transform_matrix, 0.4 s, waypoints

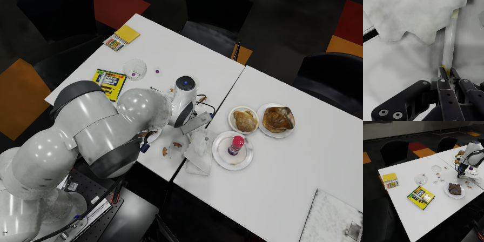R 552 -190 22, 0 1 -100, -85 53 1, 11. Camera 101 -429 1072, 40 22 -89, 50 -87 1
matrix: -0.535 -0.845 -0.003 0.552 -0.845 0.535 0.010 -0.190 -0.007 0.008 -1.000 0.022; gripper: 0.011

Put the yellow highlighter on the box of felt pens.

matrix: -0.587 -0.809 -0.006 0.594 -0.809 0.587 0.000 -0.108 0.003 0.005 -1.000 0.114; gripper: 0.000
